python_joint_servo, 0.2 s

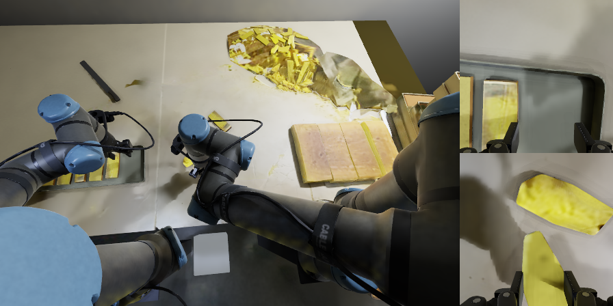R joints -27 -106 -116 -50 91 7, 347 71 57, 0 0 -100, 82 -57 0, 42. L joints -62 -92 -131 -48 91 20, 415 392 65, 0 0 -100, 13 -99 0, 56. Camera 130 20 765, 36 -7 -93, -8 -100 4
right.servo_j([-0.471, -1.852, -2.019, -0.865, 1.584, 0.126])
right.gripper.move(0.042)
left.servo_j([-1.088, -1.614, -2.283, -0.832, 1.594, 0.351])
left.gripper.move(0.056)

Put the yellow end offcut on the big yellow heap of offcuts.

right.servo_j([-0.559, -1.803, -1.955, -0.958, 1.564, 0.091])
right.gripper.move(0.003)
left.servo_j([-1.217, -1.651, -2.242, -0.840, 1.591, 0.160])
